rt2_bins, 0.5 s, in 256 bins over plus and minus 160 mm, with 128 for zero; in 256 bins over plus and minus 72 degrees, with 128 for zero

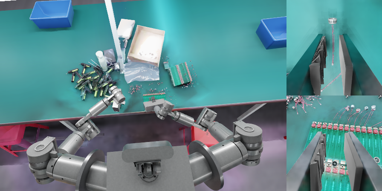R 528 -77 87, 77 14 -62, 15 -99 -4, 17. L 513 194 16, 0 0 -100, -98 18 0, 12. Camera -105 10 1381, 46 -2 -89, -8 -100 -2

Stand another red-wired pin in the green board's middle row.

0 128 128 128 128 128 128 208 128 128 126 128 128 128 228
